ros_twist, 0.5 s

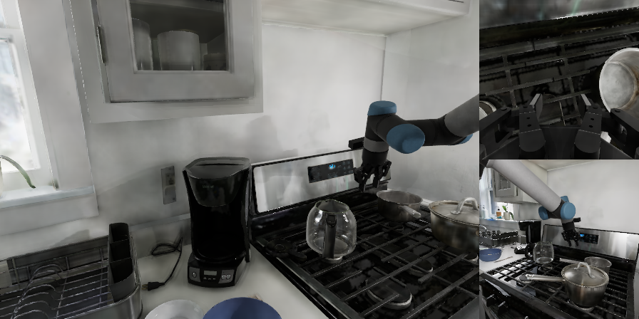R 629 -151 193, 24 -20 -95, -20 -97 15, 47. Camera 28 647 497, 88 -42 -21, -44 -90 -4

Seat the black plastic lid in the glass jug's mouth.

twist: {linear: {x: -0.117, y: 0.289, z: 0.104}, angular: {x: 0.16, y: 0.03, z: 0.35}}
gripper: {position: 0.047}
